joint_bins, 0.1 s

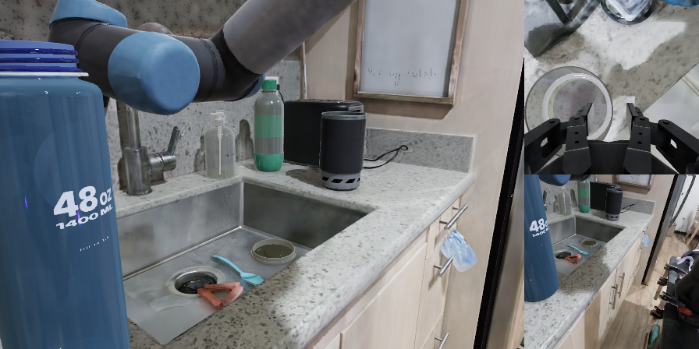R joints -178 -69 101 -133 -75 -41, 622 222 205, 17 26 -95, 71 -71 -7, 38. Camera 142 382 410, 59 -77 -26, -79 -61 0

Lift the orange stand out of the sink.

126 125 127 133 128 125 115
